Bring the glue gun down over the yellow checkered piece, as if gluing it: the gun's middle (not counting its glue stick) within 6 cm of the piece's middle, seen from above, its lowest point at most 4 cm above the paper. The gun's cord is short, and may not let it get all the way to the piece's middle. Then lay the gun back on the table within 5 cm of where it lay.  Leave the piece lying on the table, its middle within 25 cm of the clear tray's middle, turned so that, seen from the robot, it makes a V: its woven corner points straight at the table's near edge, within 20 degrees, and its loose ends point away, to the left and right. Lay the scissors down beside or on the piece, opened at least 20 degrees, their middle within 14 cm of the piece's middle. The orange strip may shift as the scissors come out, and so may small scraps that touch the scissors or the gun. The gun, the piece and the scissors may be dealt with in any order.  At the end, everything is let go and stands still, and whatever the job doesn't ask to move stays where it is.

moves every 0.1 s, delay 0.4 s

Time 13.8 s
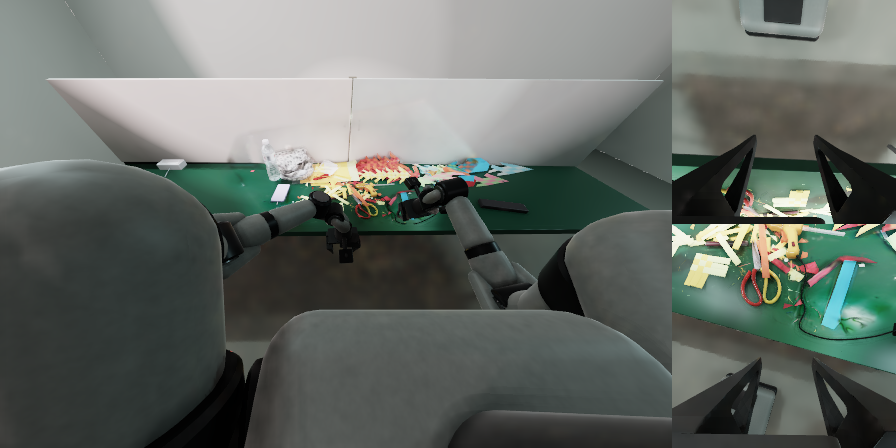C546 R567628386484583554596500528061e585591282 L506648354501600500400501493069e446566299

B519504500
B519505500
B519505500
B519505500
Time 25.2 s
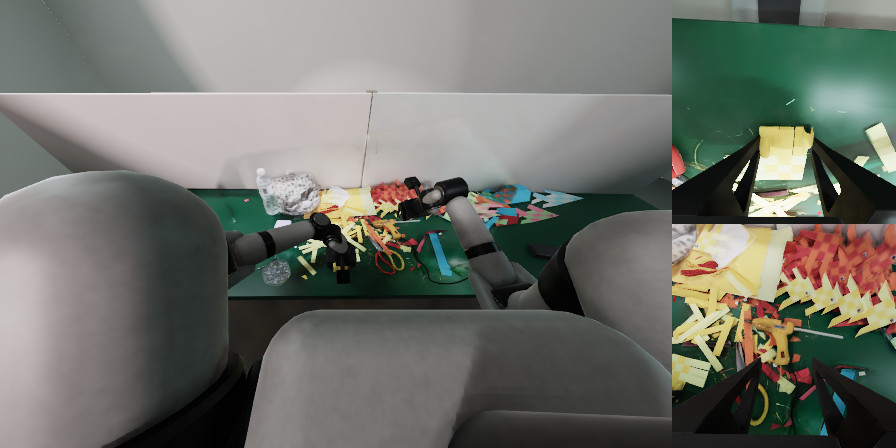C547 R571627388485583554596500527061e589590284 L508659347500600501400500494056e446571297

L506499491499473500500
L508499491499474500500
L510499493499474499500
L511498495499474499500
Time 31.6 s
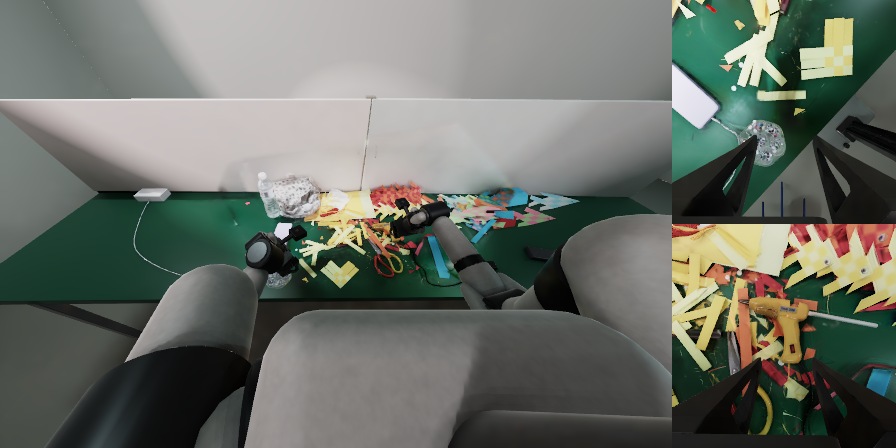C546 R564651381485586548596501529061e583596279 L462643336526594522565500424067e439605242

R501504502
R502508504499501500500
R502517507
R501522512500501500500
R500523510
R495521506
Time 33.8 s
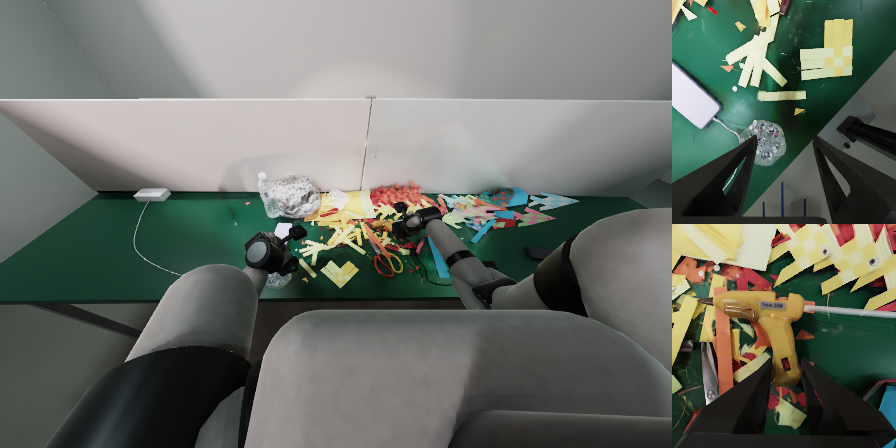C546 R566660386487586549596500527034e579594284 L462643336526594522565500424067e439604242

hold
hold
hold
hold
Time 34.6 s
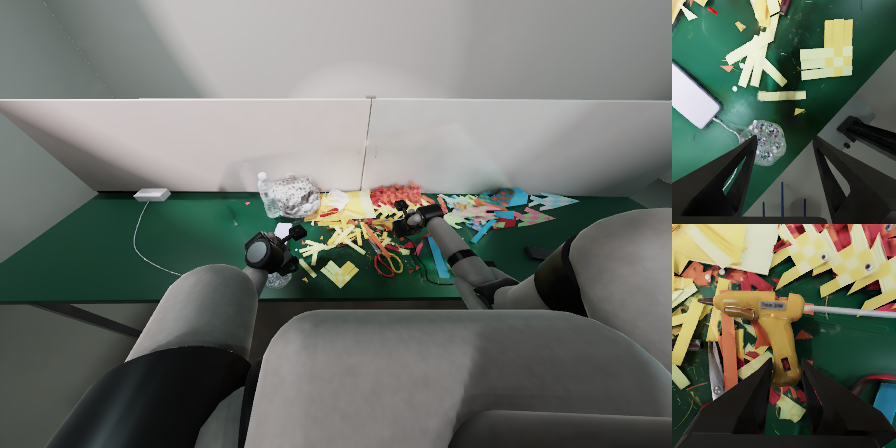C546 R566658385487586548596500527034e580594283 L462643336526594522565500424067e439604242

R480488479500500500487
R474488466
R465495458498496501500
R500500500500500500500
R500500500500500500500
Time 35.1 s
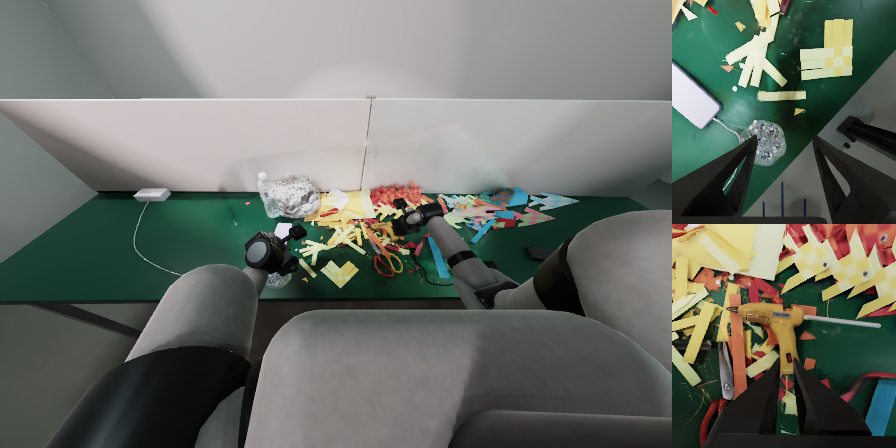C546 R563654384487586550596499527016e580596281 L462643336526594522565500424067e439604242

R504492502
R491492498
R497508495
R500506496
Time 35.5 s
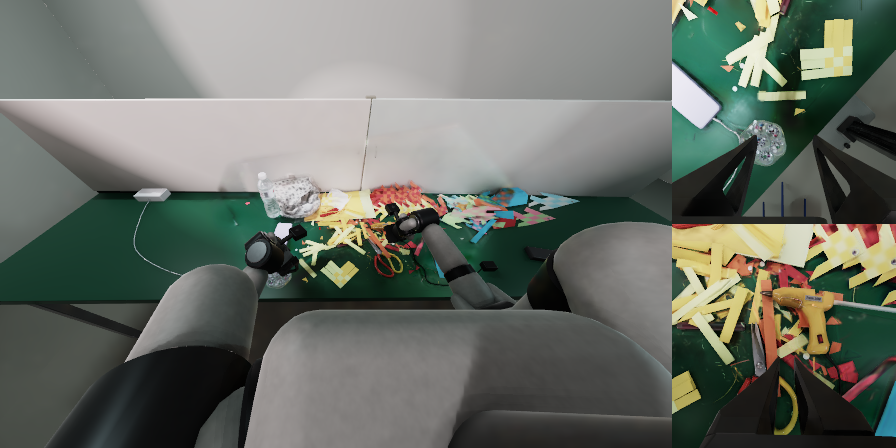C546 R556653375486587548596500528017e579601274 L462643336526594522565500424067e439604242

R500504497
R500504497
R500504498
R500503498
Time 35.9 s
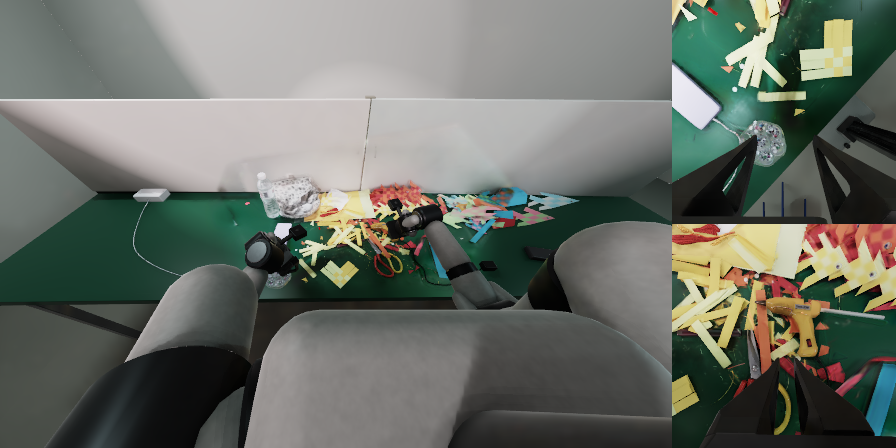C546 R556649377486585551596499528017e580600275 L462643336526594522565500424067e439604242

hold
hold
hold
hold
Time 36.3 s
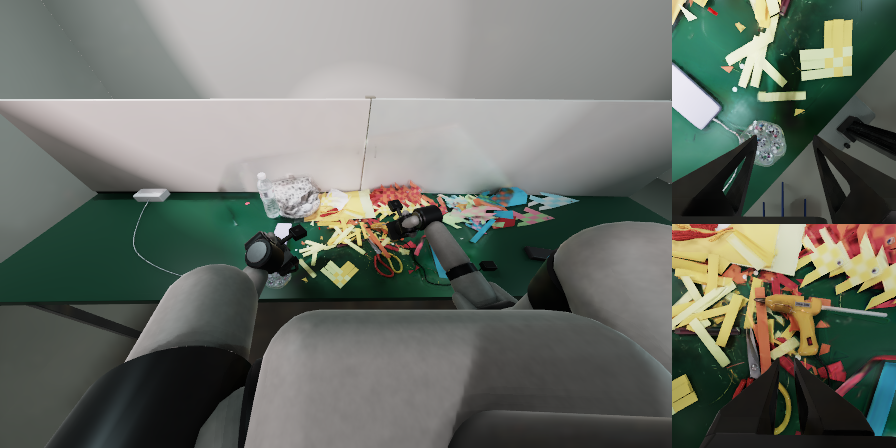C546 R556650376487585550596499528017e580600275 L462643336526594522565500424067e439604242

R503500502500499500540
R508501505499498500540
R515504508498497501531
R523501515499497501511
R521499514500497500500
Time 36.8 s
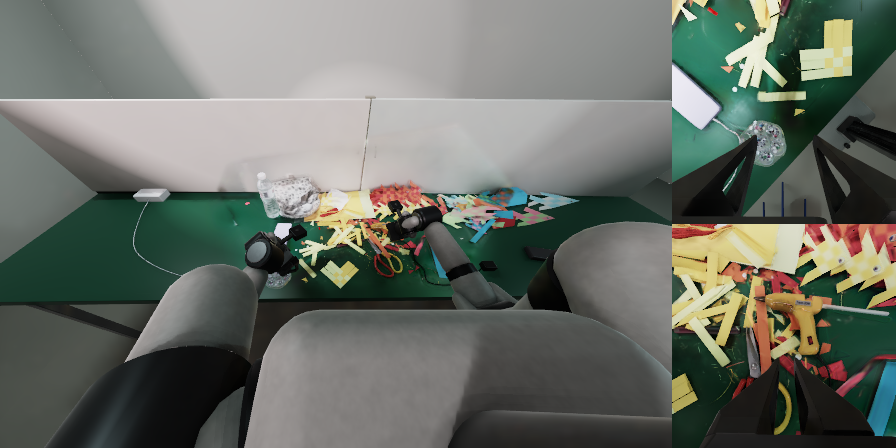C546 R556650376486586550596499528024e580600275 L462643336526594522565500424067e439604242

R516497511
R507497507
R503497505
R501496504
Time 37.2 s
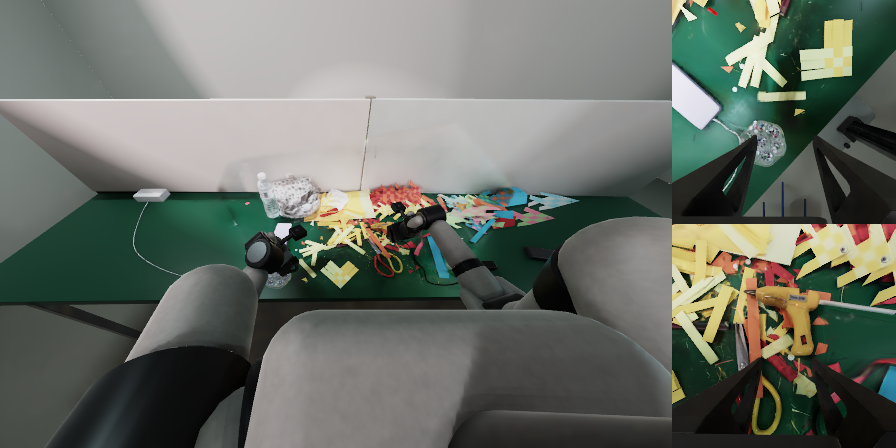C546 R561654377483587546595502531061e583597277 L462643336526594522565500424067e439604242

R501496504
R501495504
R501495504
R501496503
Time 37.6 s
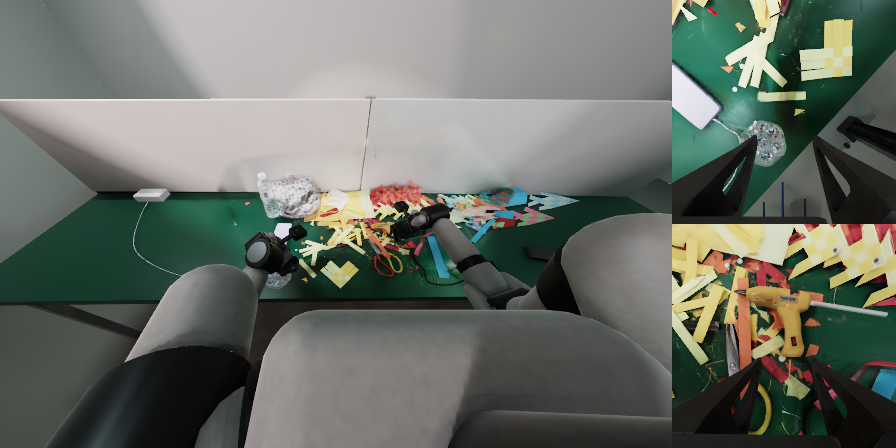C546 R564654379483588545595502532061e585595279 L462643336526594522565500424067e439604242

R501498502
hold
hold
hold
R501505506500499500500
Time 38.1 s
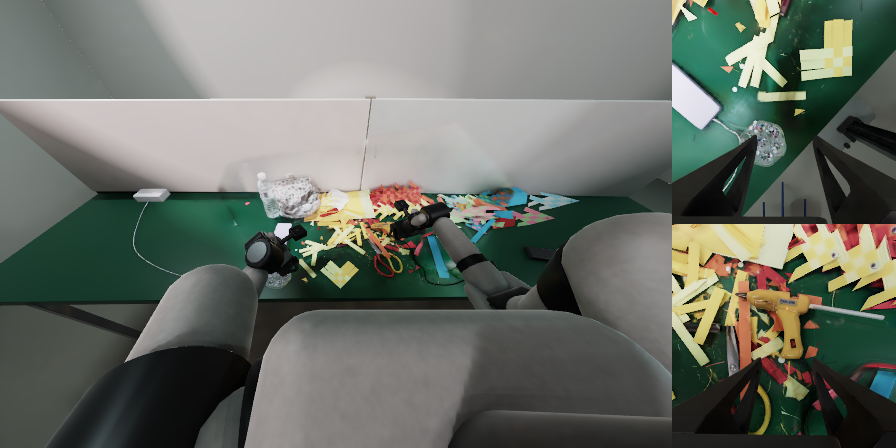C546 R564653380483587546595501532061e585595279 L462643336526594522565500424067e439604242

R501511511
R501520515501499500500
R496525517
R496523510
R495515505
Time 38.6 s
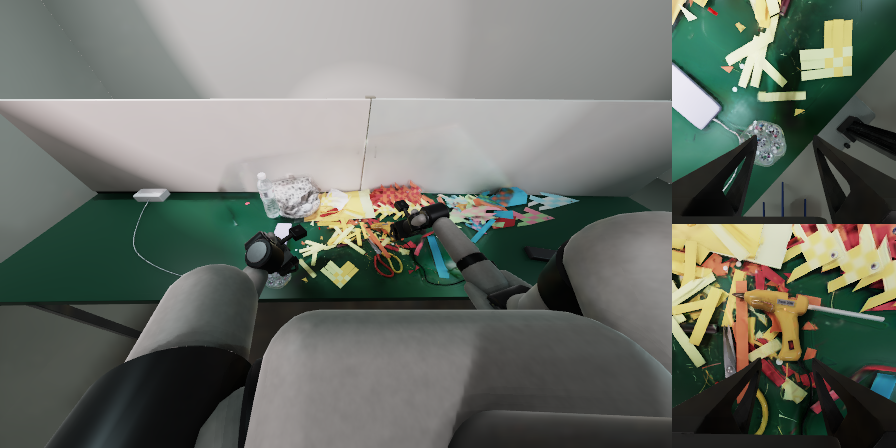C546 R565655381483587546594501533061e584594280 L462643336526594522565500424067e439604242

R495504504501500500460
R496499503501500500460
R496498502501500500471
R497498501501500500483
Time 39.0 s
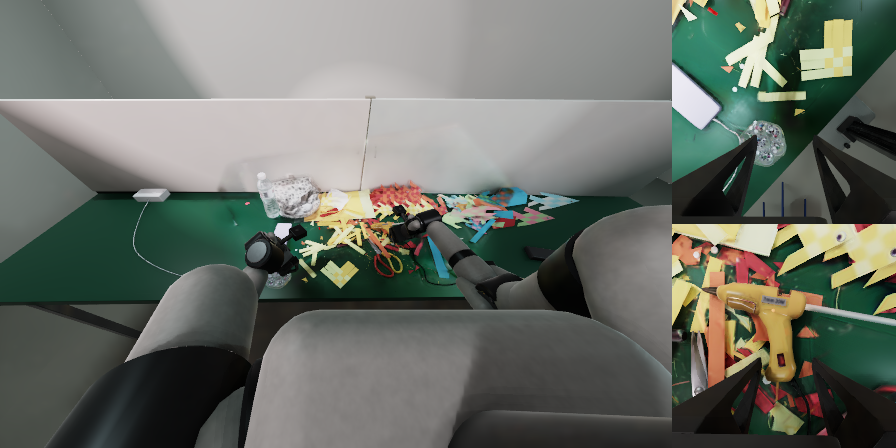C546 R566665385483587546594500533061e581592285 L462643336526594522565500424067e439604242

R497498501500500500483
R497499501500500500483
R497492501
R499484501
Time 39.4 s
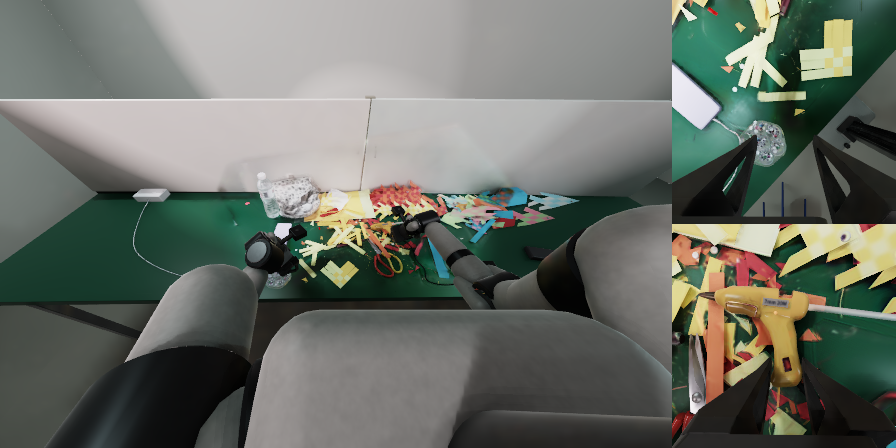C546 R566666386483587547594500534036e580592285 L462643336526594522565500424067e439604242

R500479501
R503481500
R504489499
R502496499
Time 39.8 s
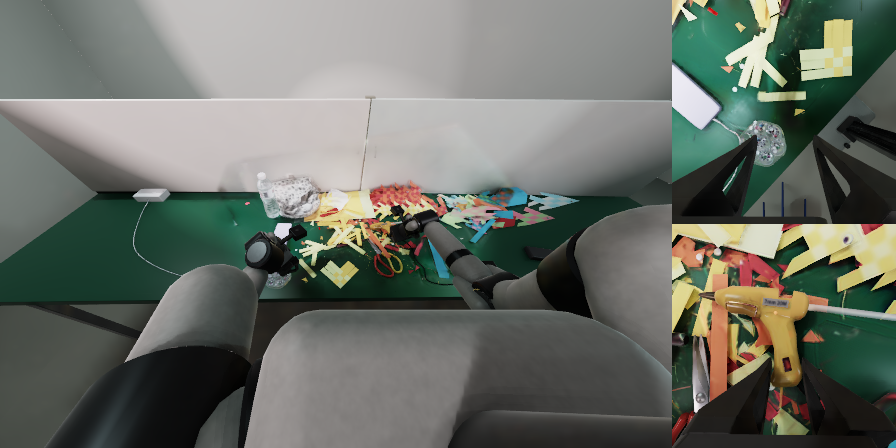C546 R564664386483587547594500534036e580592285 L462643336526594522565500424067e439604242

R501499499
R501499499
R501499499
R501499499
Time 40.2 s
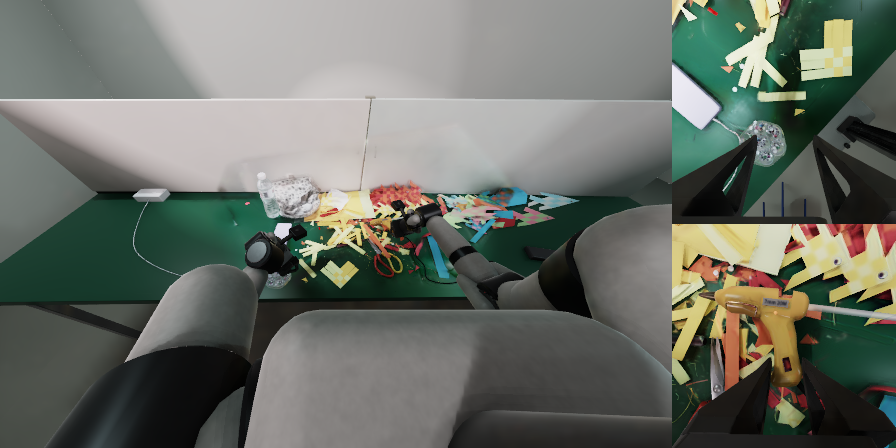C546 R564659386483587547594500534036e582592285 L462643336526594522565500424067e439604242

hold
hold
R496496495
R492492490
R481487479
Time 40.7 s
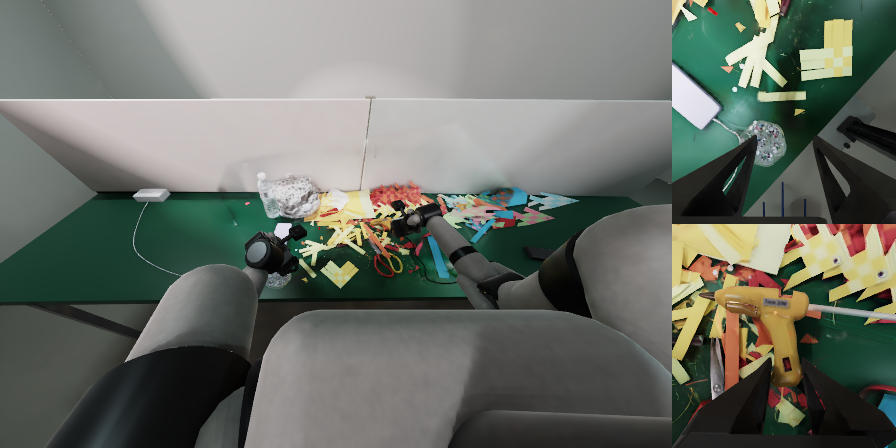C546 R564659386483587547594500534036e582592285 L462643336526594522565500424067e439604242

R474486467
R467492459499497501490
R465498456499494501490
R466503454499493500490
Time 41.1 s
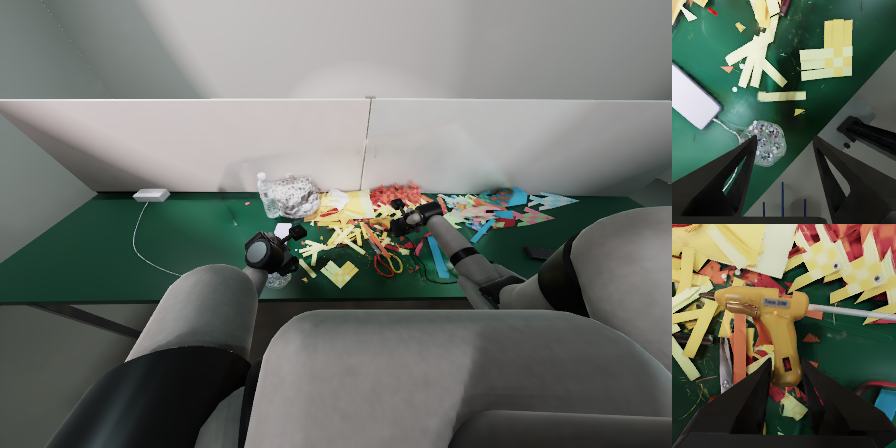C546 R562655384483586548594499534036e582593282 L462643336526594522565500424067e439604242

R464504454499493500490
R464504455499493500490
R464503456499494501490
R466503459500494501490
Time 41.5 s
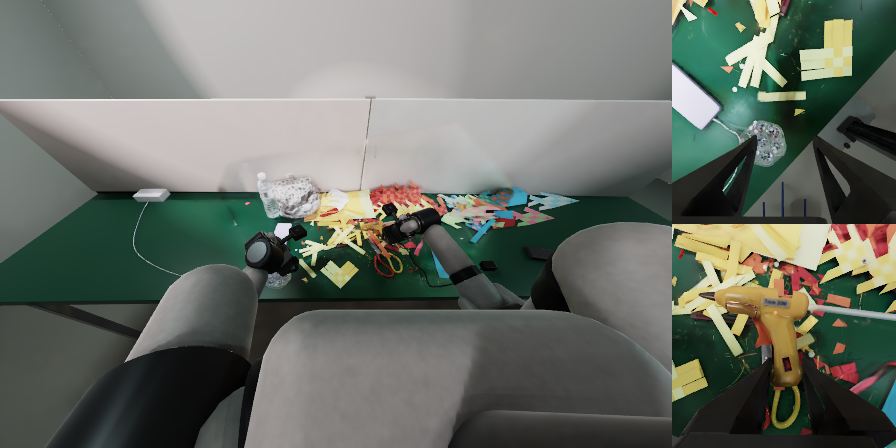C546 R549651369481586547592500539036e583600272 L462643336526594522565500424067e439604242

R469505461500494500490
R480511473500496499490
R489517485
R497518495e493504490
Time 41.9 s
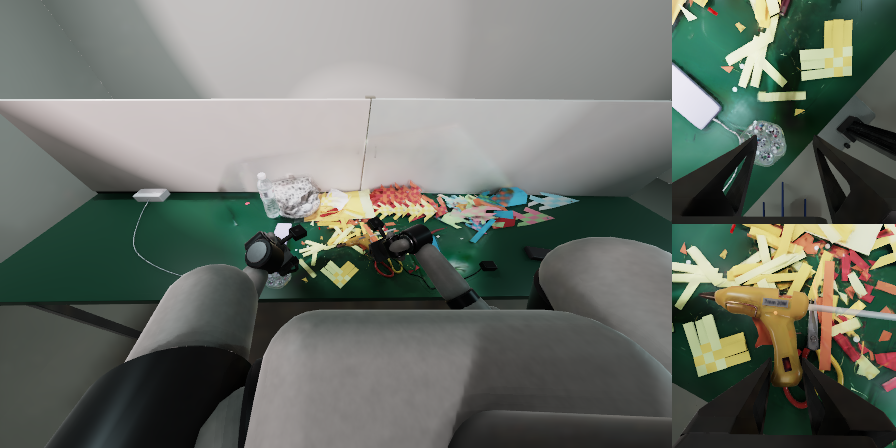C546 R534651352475586545588501547036e582605261 L462643336526594522565500424067e439604242

R500518498e493504492
R496511498
R496504500
R497499502
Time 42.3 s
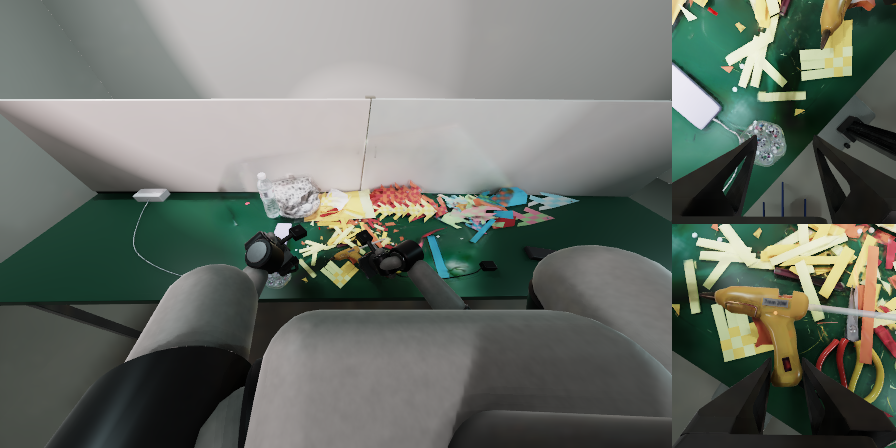C546 R527656342474586543586500552036e580607255 L462643336526594522565500424067e439604242

R497499502
R497500501
R497500501
R498499501
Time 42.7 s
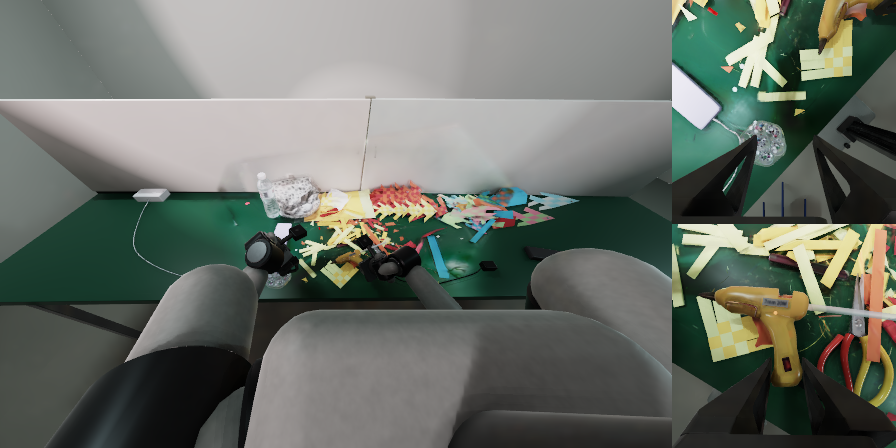C546 R527660342475587543586499551036e579608253 L462643336526594522565500424067e439604242

hold
hold
hold
hold
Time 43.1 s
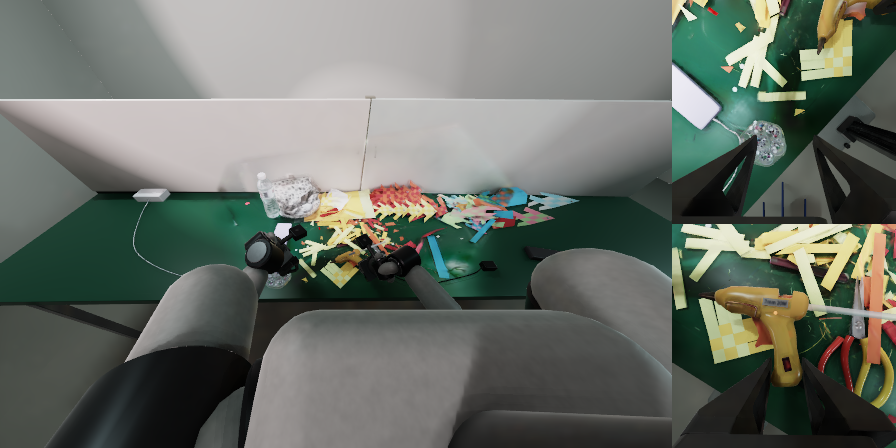C546 R527659342474586543586500551036e579608253 L462643336526594522565500424067e439604242

R500493500
R501487501
R509480510500501500490
R517477519500504501490
R528482532501506500490
R529489537501506501490
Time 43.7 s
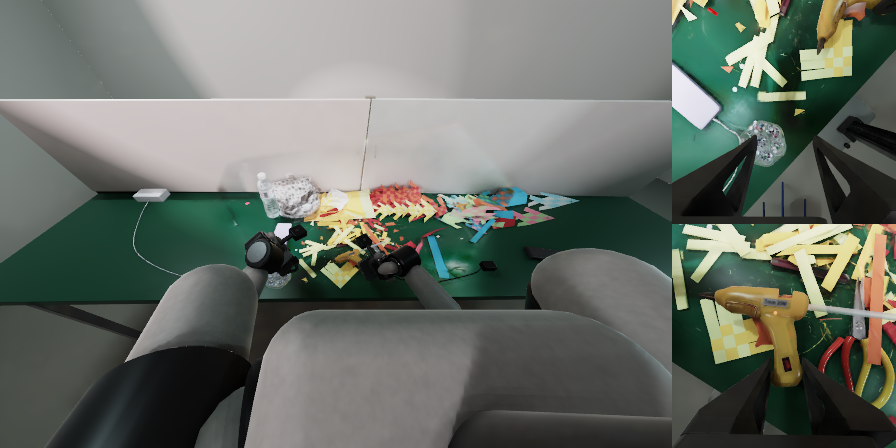C546 R526659342474586543586500552036e579608254 L462643336526594522565500424067e439604242

R532498537499507500490
R533498538500507500490
R531495540501507501490
R532495540501507500490
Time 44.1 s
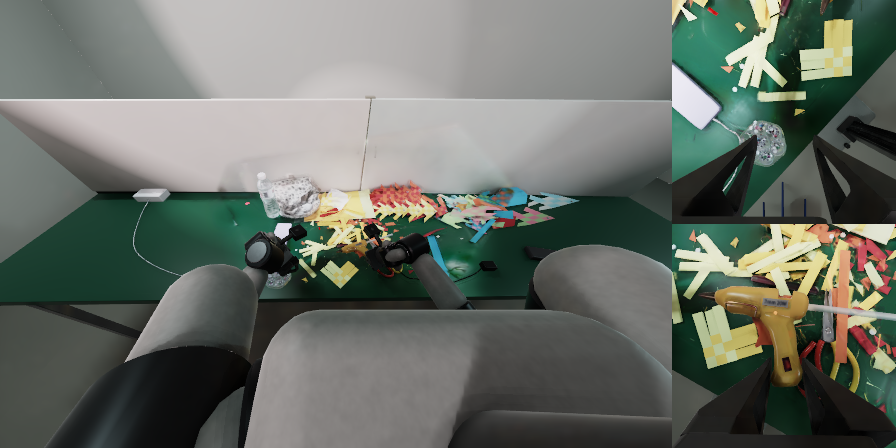C546 R534653350476586544589500546036e579607258 L462643336526594522565500424067e439604242

R532495539501507500490
R531494539501507500490
R533495539501508500490
R532496539502508500490
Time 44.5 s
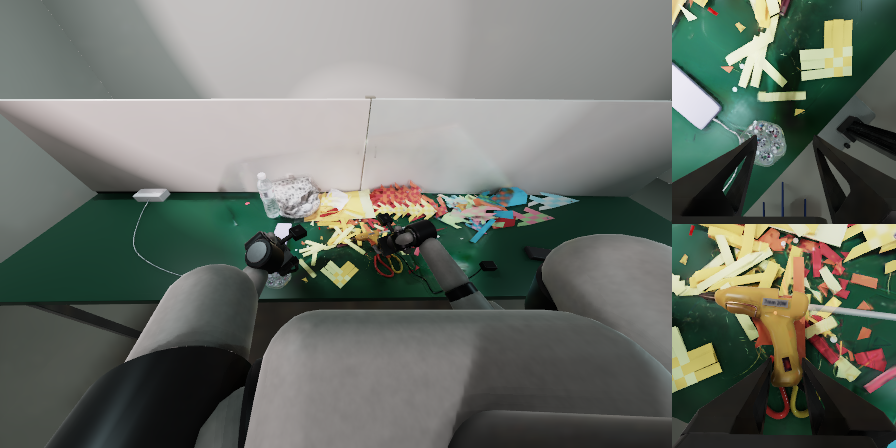C546 R548655364481587545593501537036e580604267 L462643336526594522565500424067e439604242

R522505530502505500490
R514514520
R506520509
R503520503
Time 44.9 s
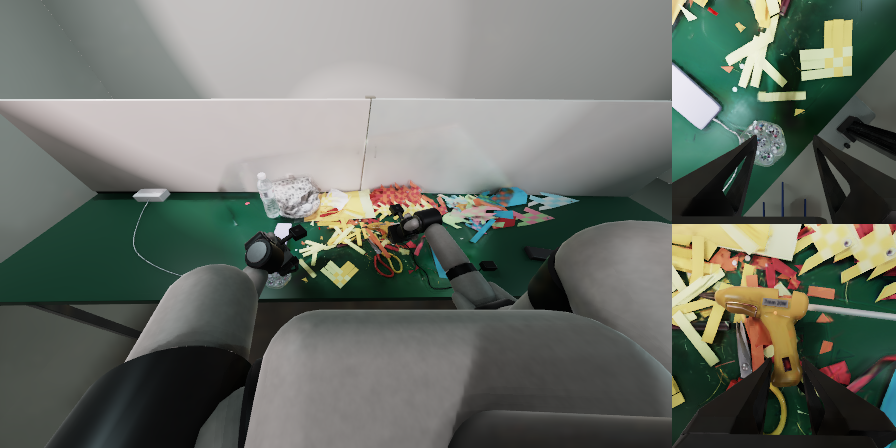C546 R560656378486587547596501527036e579600276 L462643336526594522565500424067e439604242

R500513503
R499507503
R500501504
hold
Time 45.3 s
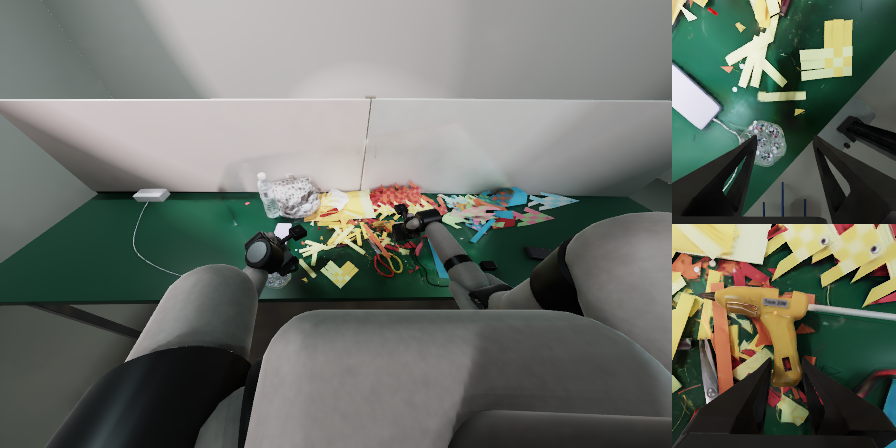C546 R566663384487587548597501523036e578596282 L462643336526594522565500424067e439604242

hold
hold
hold
R501500499499500499523
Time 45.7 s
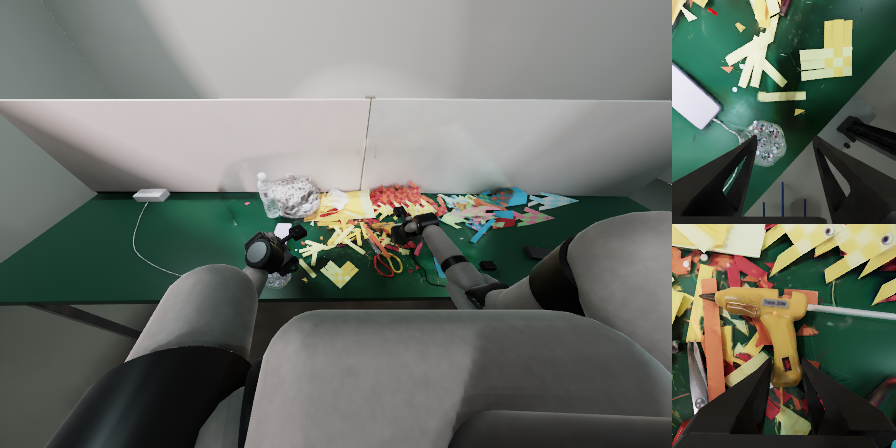C546 R566666385487586549597501523036e576596283 L462643336526594522565500424067e439604242

R501500499499500499523
R501500499499500499519
R501499501
R501498501
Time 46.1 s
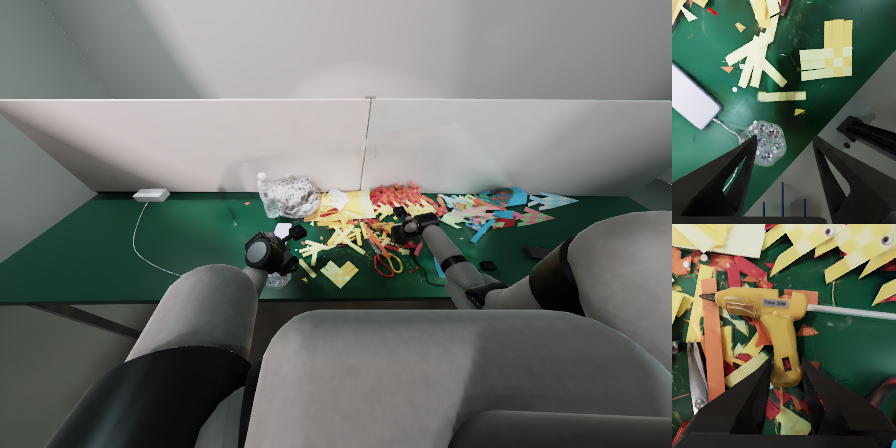C546 R566666385487586549597501523037e576596283 L462643336526594522565500424067e439604242

hold
hold
R501492498
R500485498
